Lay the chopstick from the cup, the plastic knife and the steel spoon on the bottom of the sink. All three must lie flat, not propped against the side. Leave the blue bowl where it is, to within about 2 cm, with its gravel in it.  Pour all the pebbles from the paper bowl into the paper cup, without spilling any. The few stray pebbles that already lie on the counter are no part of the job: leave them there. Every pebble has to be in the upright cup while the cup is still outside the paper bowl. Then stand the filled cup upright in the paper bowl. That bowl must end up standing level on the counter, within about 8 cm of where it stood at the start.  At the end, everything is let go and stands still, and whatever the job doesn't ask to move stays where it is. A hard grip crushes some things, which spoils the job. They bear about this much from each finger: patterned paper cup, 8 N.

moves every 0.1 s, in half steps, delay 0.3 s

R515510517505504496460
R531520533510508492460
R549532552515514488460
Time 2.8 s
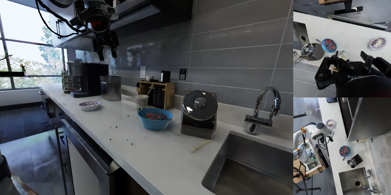C513 R458489397519598506417513555088e393427285

R564542559519518486460
R569544563517520485470
R569546563518522483480
R568544564518522483490
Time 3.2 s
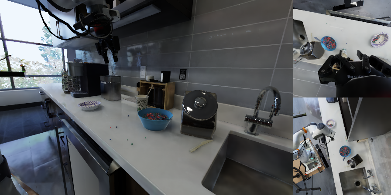C513 R462492403523597512420512559055e394426288

R568544564520520484500
R549530545515516488500
R551532546515516488500
R556532549516516487500
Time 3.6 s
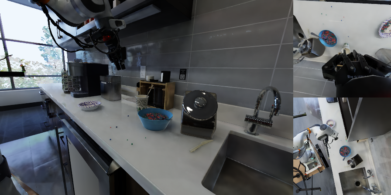C513 R472499412531593518427511567035e397425294

R562536558518518483500
R548530544515514488500
R549536545515514488500
R554536548518516488500
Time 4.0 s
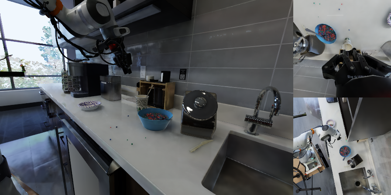C513 R480504419538590523433510573035e400424301

R563540556519518486500
R548532544514514490500
R548534546516514491500
R549526549517514489500
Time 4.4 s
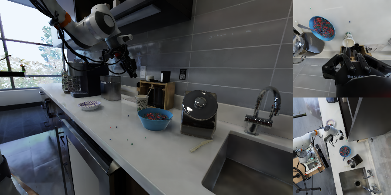C513 R487509426545585527439508579035e404424308

R551524550517514489500
R547524548516512491500
R541520544513510494500
R535514538511508495500
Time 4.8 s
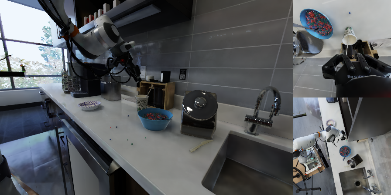C513 R492514430551581529444506583035e409424313

R531510533511508495500
R526506529509506494500
R524504525508506496500
R521504523508504496500
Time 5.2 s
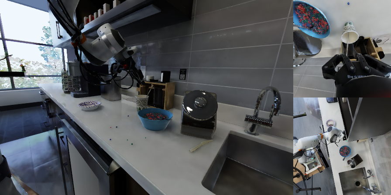C513 R497519435555578530449503586035e415426319

R521504523508504496500
R521504523507504497500
R517502518507502497500
R513498516
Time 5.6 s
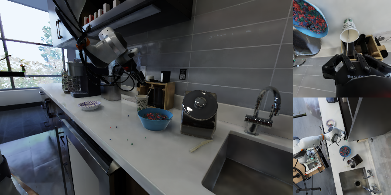C513 R500520437558576531451502587035e417426321

R511496512
R509494511
R508494510
R508494510
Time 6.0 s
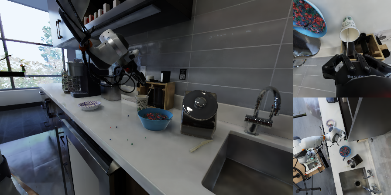C513 R501521438558575531452501588035e419427322

R507498507
R504500505
hold
hold
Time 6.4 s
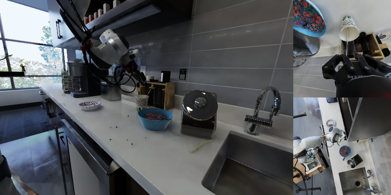C513 R502520439559574532452500588035e419427323

hold
hold
hold
hold
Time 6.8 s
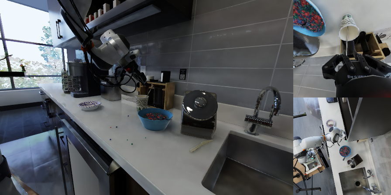C513 R502521439559574532452500587035e420427323

R514510504500504500500
R528524512500510500500
R538536518499510502500
R543542519497510501500
R537536517497508501500
R534532513497508501500
R529526510498506499500
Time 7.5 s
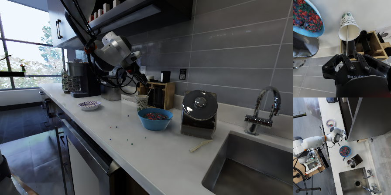C513 R504523441559574532454499589035e422428325

R526520508
R521514504
R518512505
R517512504
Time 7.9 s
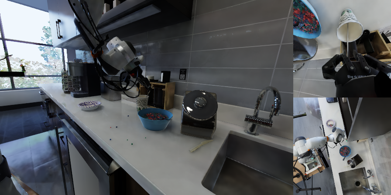C513 R508528443559575531456498590035e427431329

R517514504
R513512502
R512510501
R511510502
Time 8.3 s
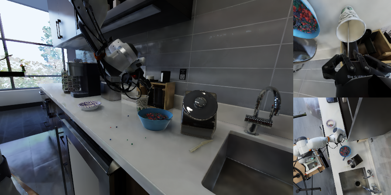C513 R511530444560574530456498590035e430432331

R509506501
R507504500
R506502499
R504500498
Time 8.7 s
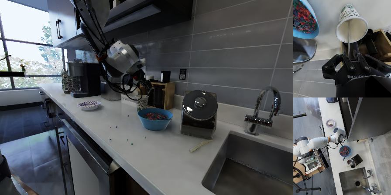C513 R512532445560574530456498590035e431433332

R504500498
hold
hold
hold
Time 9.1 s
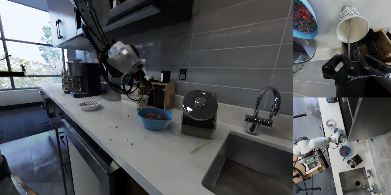C513 R512532445560574530457498590035e431433332

hold
hold
R500500500498500499465
R501500498500500500465
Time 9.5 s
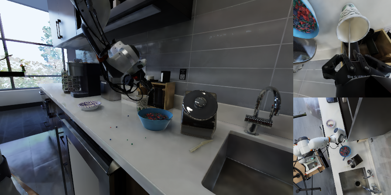C513 R513532445560574529457499590035e431433332

R500500500500500500468
R500500500500500500478
R500500500500500500488
R500500500500500500495
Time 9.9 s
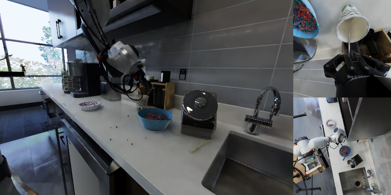C513 R513532445560574529457500590017e431433333

R500500500500500500495
R500500500500500500495
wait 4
R503480502
R507460504
R511428505
R514404504
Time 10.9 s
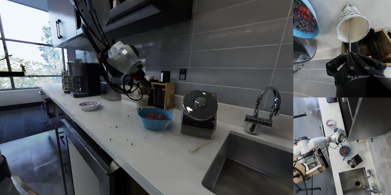C513 R513532445561574529457500590005e431433332

R515374503
R516354501
R514366497
R511386495494496501495
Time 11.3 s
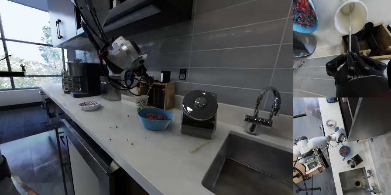C513 R516521447561574529458498591005e429432331

R504432493496496502495
R500470493495496504495
R498494492495496504495
R497502491495496504495
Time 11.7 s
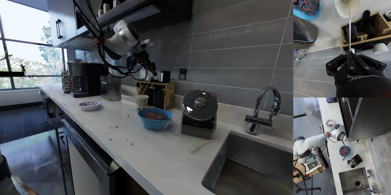C513 R518503448562573529459499591005e426430328

R498502492498496503495
R497500493
R497500493
R496500495
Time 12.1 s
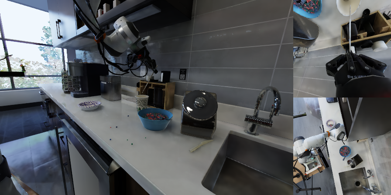C513 R519501448561574529458499591005e425430328

R496498495
R495498497
R496498495
R498498496
